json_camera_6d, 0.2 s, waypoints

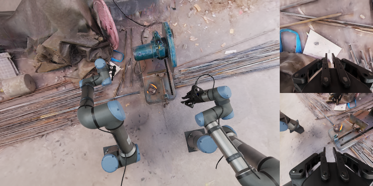R 310 52 1161, -57 19 80, 28 -87 41, 29. L -289 -175 1446, -2 11 99, -17 98 -11, 18. Camera 1467, 0 -16 -99
{"right": {"position": [0.310, 0.052, 1.161], "rotation": [-0.770, -0.455, -0.447, 0.277, -0.870, 0.408], "gripper": 0.029}, "left": {"position": [-0.289, -0.175, 1.446], "rotation": [0.985, 0.172, 0.002, -0.170, 0.979, -0.112], "gripper": 0.018}}

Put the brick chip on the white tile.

{"right": {"position": [0.311, 0.052, 1.161], "rotation": [-0.769, -0.455, -0.448, 0.278, -0.870, 0.407], "gripper": 0.029}, "left": {"position": [-0.261, -0.165, 1.441], "rotation": [0.989, 0.146, 0.001, -0.145, 0.984, -0.105], "gripper": 0.018}}
